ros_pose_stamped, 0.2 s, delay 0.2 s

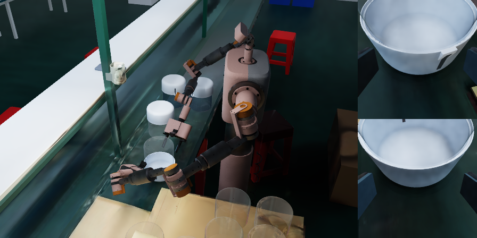R 378 81 97, 29 70 -66, 92 -38 0, 78. L 460 284 92, -32 -76 -57, -92 39 1, 78. Camera 108 1615 1360, 12 -82 -56, -99 -14 0
right_pose: {position: {x: 0.3782, y: 0.0811, z: 0.0968}, orientation: {x: -0.757, y: -0.506, z: -0.343, w: 0.229}}
right_gripper: {position: 0.0780}
left_pose: {position: {x: 0.4602, y: 0.2841, z: 0.0925}, orientation: {x: 0.492, y: -0.737, z: 0.255, w: 0.387}}
left_gripper: {position: 0.0780}

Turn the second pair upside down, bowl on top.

right_pose: {position: {x: 0.3793, y: 0.0841, z: 0.0713}, orientation: {x: -0.760, y: -0.508, z: -0.336, w: 0.225}}
left_pose: {position: {x: 0.4589, y: 0.2812, z: 0.0673}, orientation: {x: 0.499, y: -0.736, z: 0.254, w: 0.380}}
left_gripper: {position: 0.0779}
